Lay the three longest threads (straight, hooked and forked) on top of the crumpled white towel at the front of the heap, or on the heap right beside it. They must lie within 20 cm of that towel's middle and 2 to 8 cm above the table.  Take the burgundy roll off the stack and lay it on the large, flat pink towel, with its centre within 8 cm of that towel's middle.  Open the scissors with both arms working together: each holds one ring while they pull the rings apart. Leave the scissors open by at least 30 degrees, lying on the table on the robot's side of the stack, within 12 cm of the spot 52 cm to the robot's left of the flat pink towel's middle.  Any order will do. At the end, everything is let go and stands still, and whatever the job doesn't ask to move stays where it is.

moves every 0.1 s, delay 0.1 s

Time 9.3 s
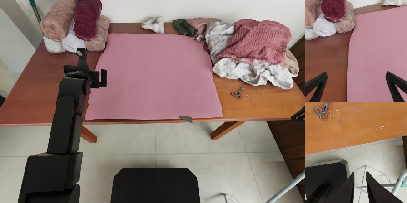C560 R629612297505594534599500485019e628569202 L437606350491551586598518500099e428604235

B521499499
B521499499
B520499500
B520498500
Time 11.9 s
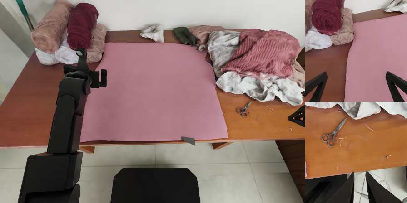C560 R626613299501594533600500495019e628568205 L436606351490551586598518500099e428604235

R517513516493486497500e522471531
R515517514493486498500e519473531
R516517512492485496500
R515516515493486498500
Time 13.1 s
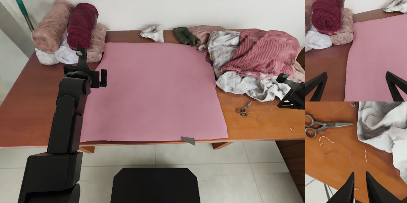C560 R636627321495600507573499569019e634556245 L436606351490551586598518500099e428604235

R507512503497498499500
R506514500497497499500
R502516499496498500500
R501512503498499500500
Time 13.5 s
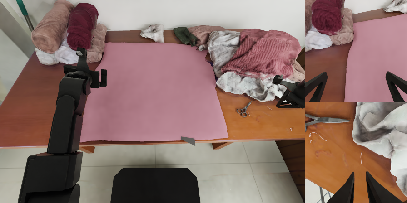C560 R638631322495600504570501572019e632556252 L436606351490551586598518500099e428604235

R502510502498498499500
R503510499497498499500
R501510501
R502509501498499499500
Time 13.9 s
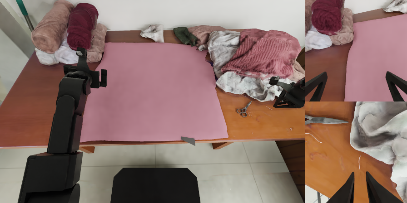C560 R638634323495600503568501574019e631556255 L436606351490551586598518500099e428604235

R501507499
R500504498
R500503498
R500503498
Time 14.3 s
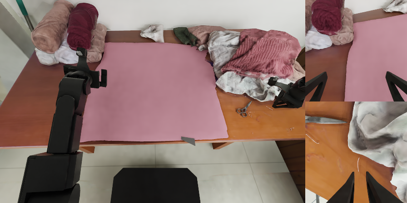C560 R638635324496600502567501574019e630556257 L436606351490551586598518500099e428604235

R500503498
R500503498
R500503498
R500502499
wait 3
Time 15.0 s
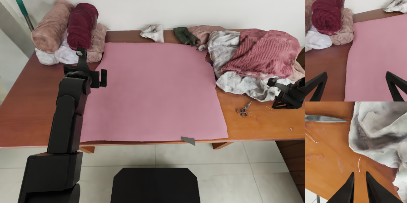C560 R638635323496600501567502574019e630556257 L436606351490551586598518500099e428604235

R500505501
R499509502
R498510501500500501500
R499508500
R501507499
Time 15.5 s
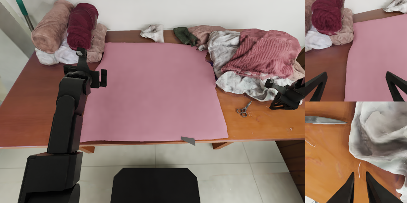C560 R638639324495600502566502575019e629557259 L436606351490551586598518500099e428604235

R501506499
R499506500
R500507501
R500506501
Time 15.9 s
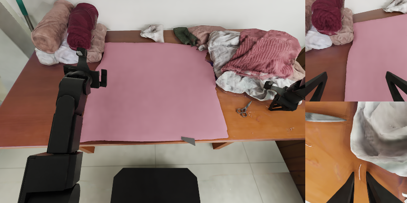C560 R638640323495600502566502575019e628557260 L436606351490551586598518500099e428604235

R499505499499501500505
R499505498499501500505
R498505499
R499505499
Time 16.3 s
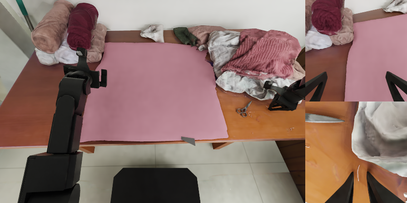C560 R638641324495600502566502575022e628557260 L436606351490551586598518500099e428604235

R498505498
R498505498
R498504499
R498503500
R498503500
R498503500
R498503500
R498503499
R498504499
R498503500
R499503500
R498503500
R498503499
R495503495500500500494
R492501491500500500494
R493502490500499502479
R497502493501499501483
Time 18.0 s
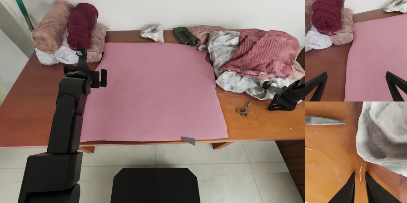C560 R637641323495600502567502574004e628558259 L436606351490551586598518500099e428604235

R500501496
R500502495
R501502495
R501502495
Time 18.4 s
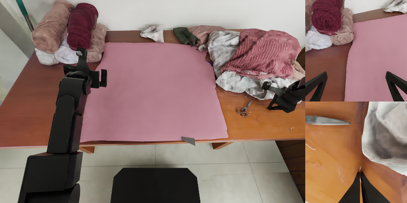C560 R636641323496600502567501575002e629558257 L436606351490551586598518500099e428604235

R501483497501502501498
R501463500502504502498
R507454513508506503498
R510453523512510504498
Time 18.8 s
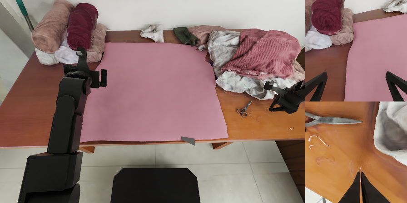C560 R635633321491600503571504571002e631558253 L436606351490551586598518500099e428604235

R506462526512512505498
R504469527512511505498
R505481530510510505498
R506488533509509504498
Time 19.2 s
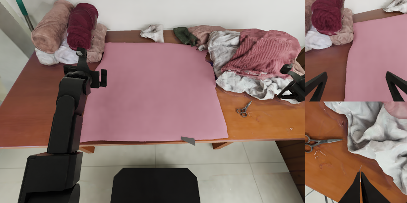C560 R637623329486597517580501560002e633557251 L436606351490551586598518500099e428604235

R507491529507509503498
R501496525506506504498
R503501520504505502498
R503500519503505502498
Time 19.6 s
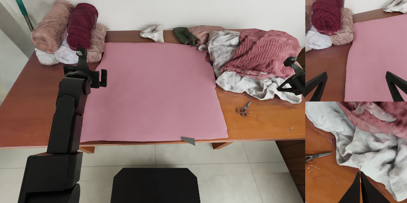C560 R639622338485595527585499552002e631557255 L436606351490551586598518500099e428604235

R501499517503504502498
R501500513502503501498
R501501511
R501500512501502501498
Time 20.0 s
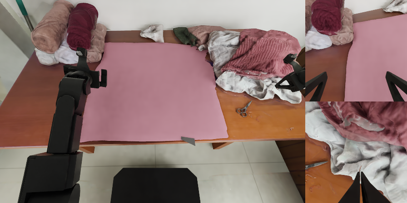C560 R640623343484594531588499548002e629556259 L436606351490551586598518500099e428604235

R500498513502502501498
R501499510501502501498
R500499508
R500498507
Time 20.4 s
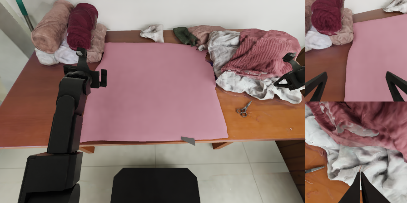C560 R640624346483593532589500546002e628556262 L436606351490551586598518500099e428604235

R499497505
R500498504
R499497504
R499497504
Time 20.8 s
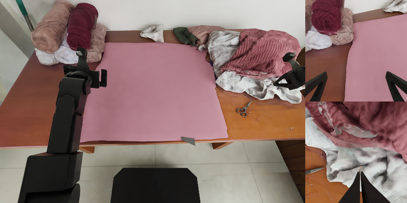C560 R641624346483593532589500545002e628555263 L436606351490551586598518500099e428604235

R498496505
R499497504
R500499501
R501501499
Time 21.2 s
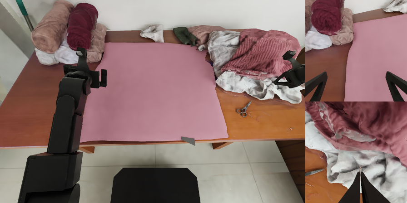C560 R640623347483593533589500546002e628555264 L436606351490551586598518500099e428604235

hold
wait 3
R500500499500500500522
R500500499500500500522
R499499500501500500516
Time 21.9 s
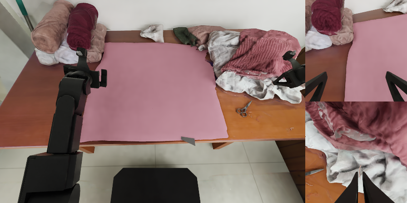C560 R640623347483593533589500545020e628555264 L436606351490551586598518500099e428604235

R500498501
hold
hold
hold
